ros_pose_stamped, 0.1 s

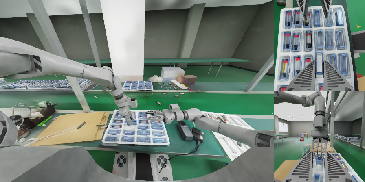R 154 -43 143, 0 100 0, 100 0 0, 38. L 156 82 75, -2 -25 -97, -100 8 0, 25. Base. Camera -236 24 577, 86 2 -50, 1 -100 -2
right_pose: {position: {x: 0.1540, y: -0.0427, z: 0.1434}, orientation: {x: -0.499, y: -0.501, z: -0.500, w: 0.500}}
right_gripper: {position: 0.0382}
left_pose: {position: {x: 0.1557, y: 0.0815, z: 0.0752}, orientation: {x: 0.674, y: -0.728, z: 0.088, w: 0.092}}
left_gripper: {position: 0.0249}
base: {forward: 0.0000, left: 0.0000, turn_left: 0.000}

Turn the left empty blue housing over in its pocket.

right_pose: {position: {x: 0.1556, y: -0.0428, z: 0.1459}, orientation: {x: -0.498, y: -0.501, z: -0.502, w: 0.499}}
right_gripper: {position: 0.0394}
left_pose: {position: {x: 0.1574, y: 0.0750, z: 0.0843}, orientation: {x: 0.667, y: -0.719, z: 0.137, w: 0.138}}
left_gripper: {position: 0.0000}
